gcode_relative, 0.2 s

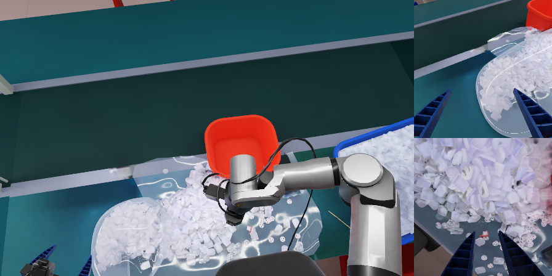R 301 -80 85, -6 2 -100, 82 -57 -6, 37. L 246 407 203, 76 -33 -56, -41 -91 -3, 102. Camera 120 49 1102, 42 -7 -91, -17 -99 0

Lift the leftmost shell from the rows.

T1 G91 G1 X-11.7 Y-7.7 Z-7.5 A-3.2 B-2.1 C6.3 S38.5
